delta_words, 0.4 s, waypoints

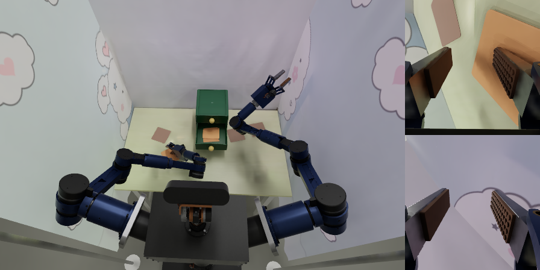R 386 806 826, 71 -57 42, 69 69 -23, 46. L -215 1248 669, -58 63 51, 48 77 -41, 44. Camera 1282, -1 85 52, 100 1 0

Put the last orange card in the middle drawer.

R left 3 down 1 away 1 tipaway 0 open 1 L left 8 near 23 ccw 5 open 1
